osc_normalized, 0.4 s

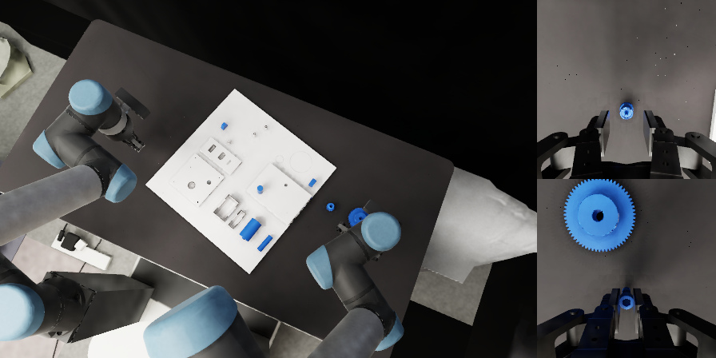R 445 -401 39, 0 0 -100, -29 -96 0, 11. L 471 259 53, 0 0 -100, -30 -96 0, 30. Camera 269 -231 1130, 22 9 -97, 39 -92 0

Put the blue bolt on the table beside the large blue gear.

[-0.001, 0.001, -0.002, 0.000, 0.000, 0.000, 1.00, 0.000, 0.000, 0.000, 0.000, 0.000, 0.000, 0.29]
